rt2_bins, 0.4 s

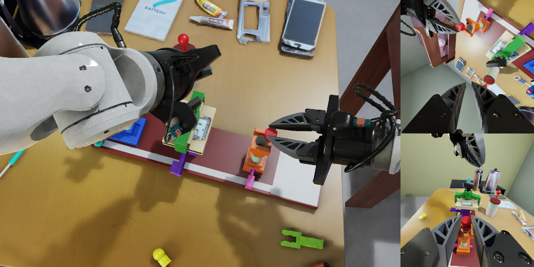R 393 -53 178, 18 93 -32, 98 -16 7, 19. L 444 80 276, 59 -39 -71, -21 77 -60, 22. Camera 92 42 834, 40 4 -91, 11 -99 0

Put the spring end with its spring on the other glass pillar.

0 129 134 123 138 136 128 255 128 128 128 128 128 128 192
